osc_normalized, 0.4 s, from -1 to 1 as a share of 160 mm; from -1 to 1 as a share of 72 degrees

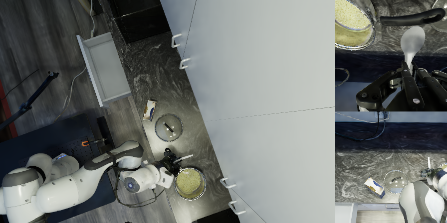R 655 -164 207, 61 -6 -79, 4 100 -4, 10. Camera 662 19 1404, 2 6 -100, 93 -36 0

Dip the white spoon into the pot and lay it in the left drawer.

[-0.210, 0.667, -0.036, -0.019, 0.078, 0.198, 0.99]
